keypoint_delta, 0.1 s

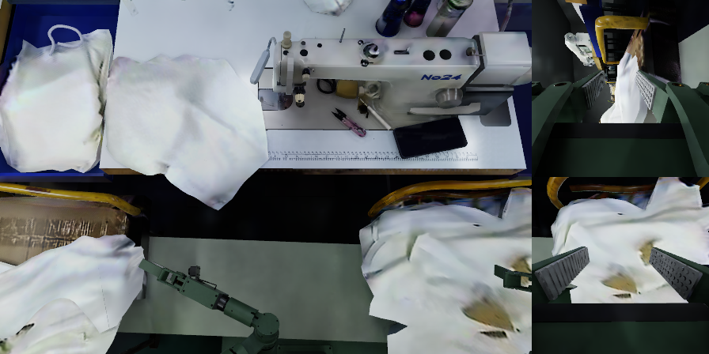R 567 868 25, 0 96 28, 100 0 -2, 85. L -301 1007 39, -90 17 41, 16 98 -7, 50. Camera 1182, 0 96 27, 100 0 0

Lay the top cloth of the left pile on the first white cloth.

L500505501500503498500494498
